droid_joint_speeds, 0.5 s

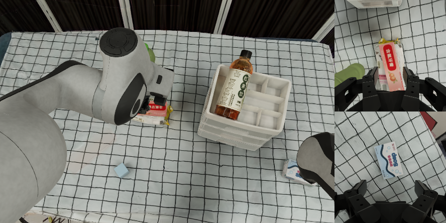R joints 11 2 -30 -143 1 144 56, 437 -405 136, -2 0 -100, -86 51 2, 85. L joints -5 13 -10 -122 0 142 41, 575 87 182, 11 -8 -99, -98 18 -12, 45. Camera 271 -2 871, 36 4 -93, 10 -100 0

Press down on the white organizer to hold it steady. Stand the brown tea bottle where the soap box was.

[0.14, -0.15, 0.19, 0.42, -0.09, -0.72, 1.62, 0.00, 0.12, -0.32, -0.34, -0.29, -0.96, 0.37, 1.55, 0.77]
